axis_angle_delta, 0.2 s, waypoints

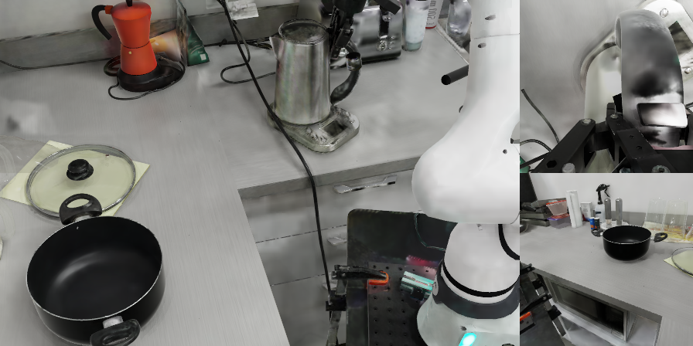R 237 -671 199, 21 5 -98, -16 99 1, 44. Camera 270 659 991, 8 -74 -67, -99 -11 0

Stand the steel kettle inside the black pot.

position: -0.1 0.4 0.1; rotation: -0.35 0.77 -0.53 0.5; gripper: 0.3
